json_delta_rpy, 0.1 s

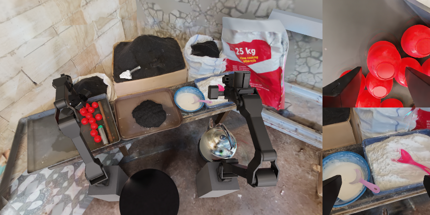R 348 -304 281, 77 1 -64, 1 -100 -1, 86. L 397 482 58, -1 0 -100, 87 -49 -1, 45. Camera -169 16 948, 53 -2 -85, -3 -100 0

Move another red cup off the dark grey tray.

{"left": {"position": {"x": -1.5, "y": -1.1, "z": 1.4}}}
